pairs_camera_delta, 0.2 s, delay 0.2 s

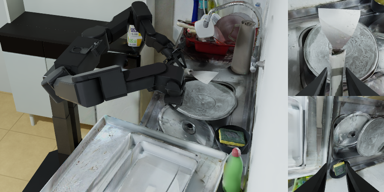R 119 31 1541, 7 57 82, 23 -81 54, 33. L 195 -141 2007, 66 75 2, -55 49 -67, 33. Base. Camera 1181, 0 -81 -58

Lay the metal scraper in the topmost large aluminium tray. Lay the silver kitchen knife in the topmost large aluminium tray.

R: position x=+0 y=+0 z=+0 rotation rx=-0.1 ry=+0.0 rz=+0.1 grip=+1 | L: position x=-15 y=+26 z=-37 rotation rx=-0.6 ry=+2.3 rz=+0.5 grip=-33 | base forward=+0 left=+0 turn_left=+0.0
